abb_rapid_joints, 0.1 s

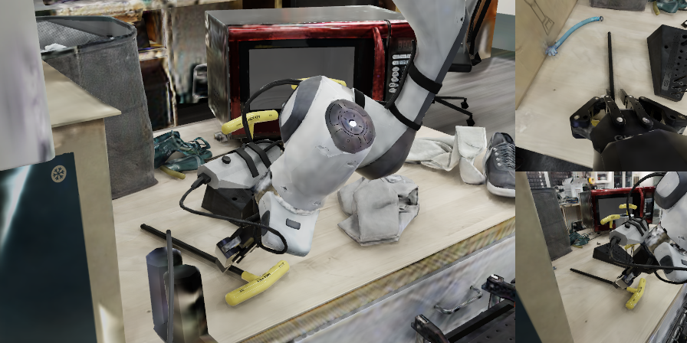R joints 8 9 28 -144 -109 161 -54, 413 313 25, 60 12 -79, 21 -98 0, 29. Camera -276 772 533, 74 -55 -40, -60 -80 0
MoveAbsJ [8.2,8.6,27.9,-143.8,-109.1,160.8,-54.1], vmax, fine, tool0;
g_MoveTo 29.3;

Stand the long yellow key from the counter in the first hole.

MoveAbsJ [8.4,9.7,28.1,-143.3,-109.8,160.2,-53.5], vmax, fine, tool0;
g_MoveTo 29.1;
